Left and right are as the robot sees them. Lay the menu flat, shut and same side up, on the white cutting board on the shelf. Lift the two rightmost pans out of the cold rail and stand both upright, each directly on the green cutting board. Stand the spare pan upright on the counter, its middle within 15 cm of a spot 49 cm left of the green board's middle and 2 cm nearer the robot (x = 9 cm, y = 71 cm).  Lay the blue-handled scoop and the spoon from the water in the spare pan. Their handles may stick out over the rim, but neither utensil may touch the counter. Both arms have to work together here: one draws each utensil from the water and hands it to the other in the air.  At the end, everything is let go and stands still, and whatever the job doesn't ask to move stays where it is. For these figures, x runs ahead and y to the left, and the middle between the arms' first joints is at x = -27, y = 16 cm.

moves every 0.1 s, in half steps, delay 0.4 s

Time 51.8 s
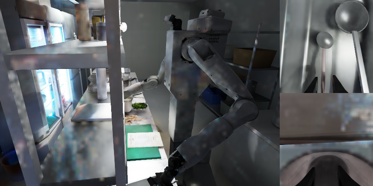C520 R396701668433574492489501599030e529615650 L519698416457590496457483589019e632595450

R503480494504500502539 L541448531504498502500
R505460492508500505539 L542442555507494509500
R501450490507500509539 L540458575511492511500
R505460494505500509539 L541484585513492511500
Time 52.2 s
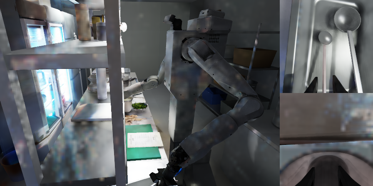C520 R396701668433574492489501599030e530616650 L522690415456590495457484589019e638591450

R500458500505502511539 L535490580513490511500
R498468502503502508539 L521490547507492509500e537524564
R500470502501500510539 L515492548507494509500e532530574
R504464502500498516539 L513492562511490513500
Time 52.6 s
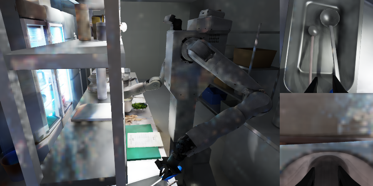C520 R399697666432573495489496599030e536619650 L527678425450587498456477587019e649587455

R504456504502498520539 L515490580516490516500
R503472506500500514539 L516498554511494509500
R504474504498500514539 L521506551511494507500e522522575
R504468504498500518539 L517504560513494511500e524528595
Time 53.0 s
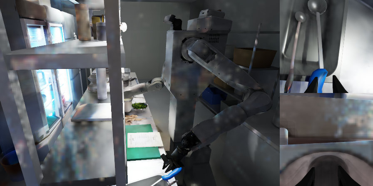C520 R400692664428569496489494599030e541621650 L531676435444583499454470584019e657590467

R504462502497498524539 L517502580518490518500e528528614
R502476502498498516539 L517506568515492512500e520522589
R498474500498498514539 L518512558513492509500
R496468500498500518539 L517512560515494512500
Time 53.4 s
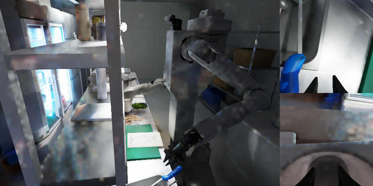C520 R401688664421561496488492599030e547623651 L534675445438578503454461580019e663592478

R496462500497498524539 L520514571519494514500e515508584
R494472501498500516539 L520514553513496507500e505516581
R488470503498500514539 L518518554515494508500e503514581
R478458502500500520539 L515518562519494510500
